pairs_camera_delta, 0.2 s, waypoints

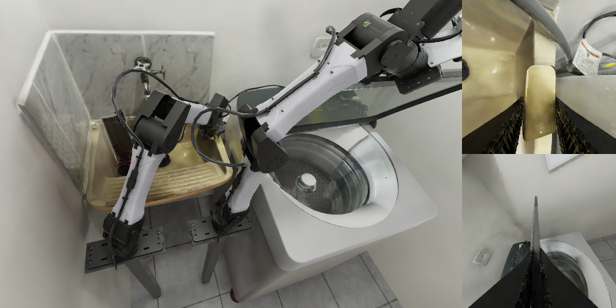R 423 -179 489, 81 -2 58, 18 96 -23, 10. L -80 -97 980, -2 12 99, 92 -38 6, 45. Camera 904, 15 -63 -76

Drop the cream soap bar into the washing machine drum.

R: position x=+7 y=+6 z=+4 rotation rx=-0.3 ry=+0.5 rz=+1.4 grip=-10 | L: position x=-2 y=-4 z=-62 rotation rx=+5.4 ry=+7.8 rz=+5.6 grip=-12
